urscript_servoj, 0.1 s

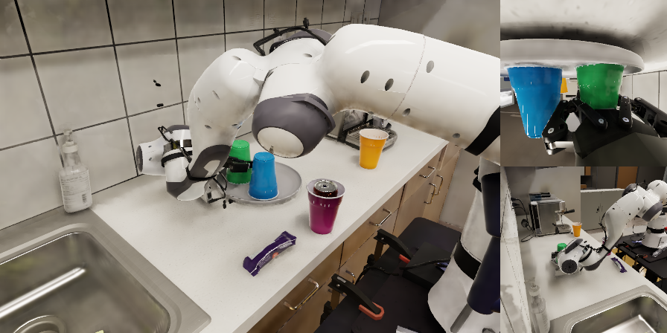R joints 29 75 -32 -66 -35 101 126, 669 -135 189, -16 -94 -29, 99 -17 0, 72. Camera 5 545 654, 61 -65 -46, -73 -69 0
servoj([0.5092, 1.3145, -0.5657, -1.1489, -0.6104, 1.7671, 2.2009])
rq_move(42)

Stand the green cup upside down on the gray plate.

rq_move(0)
